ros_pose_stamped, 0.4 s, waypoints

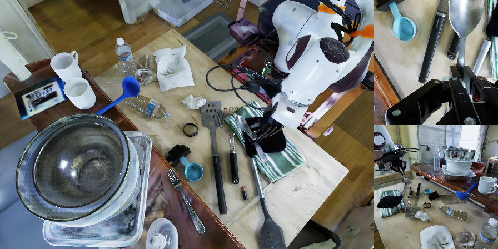R 429 165 221, 33 -3 -94, -87 38 -32, 14. Camera 784 248 917, -29 -34 -89, -75 66 0
pose: {position: {x: 0.4292, y: 0.1645, z: 0.2215}, orientation: {x: -0.548, y: 0.819, z: -0.108, w: 0.132}}
gripper: {position: 0.0144}

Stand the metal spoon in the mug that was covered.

pose: {position: {x: 0.5080, y: 0.0319, z: 0.2862}, orientation: {x: -0.388, y: 0.886, z: -0.110, w: 0.227}}
gripper: {position: 0.0000}
